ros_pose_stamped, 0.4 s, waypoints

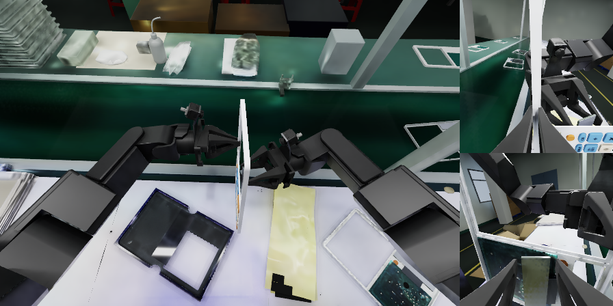R 417 -21 216, -34 94 7, 93 34 -16, 43. L 489 6 242, 0 -100 0, -98 0 19, 6. Base. Camera 220 23 651, 50 -1 -86, 0 -100 1
right_pose: {position: {x: 0.4169, y: -0.0207, z: 0.2160}, orientation: {x: -0.438, y: -0.524, z: -0.371, w: 0.630}}
right_gripper: {position: 0.0426}
left_pose: {position: {x: 0.4887, y: 0.0061, z: 0.2416}, orientation: {x: 0.546, y: -0.450, z: 0.450, w: 0.545}}
left_gripper: {position: 0.0056}
base: {forward: 0.0000, left: 0.0000, turn_left: 0.000}

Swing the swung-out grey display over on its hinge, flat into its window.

right_pose: {position: {x: 0.4256, y: -0.0220, z: 0.2102}, orientation: {x: -0.508, y: -0.470, z: -0.424, w: 0.584}}
right_gripper: {position: 0.0478}
left_pose: {position: {x: 0.4907, y: 0.0086, z: 0.2418}, orientation: {x: 0.548, y: -0.448, z: 0.453, w: 0.543}}
left_gripper: {position: 0.0000}
base: {forward: 0.0001, left: 0.0000, turn_left: 0.002}
